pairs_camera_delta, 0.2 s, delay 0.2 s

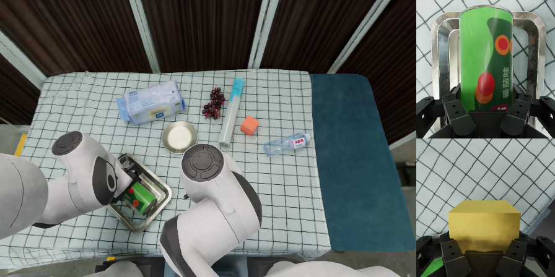R -7 171 684, 1 41 91, 56 76 -34, 60. L -262 169 800, 13 49 86, -63 71 -30, 64. Camera 845, -1 -41 -91

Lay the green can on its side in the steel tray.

R: position x=+0 y=+0 z=+0 rotation rx=+0.0 ry=+0.0 rz=+0.1 grip=-40 | L: position x=-2 y=+5 z=+11 rotation rx=-0.8 ry=+0.3 rz=+0.3 grip=-40
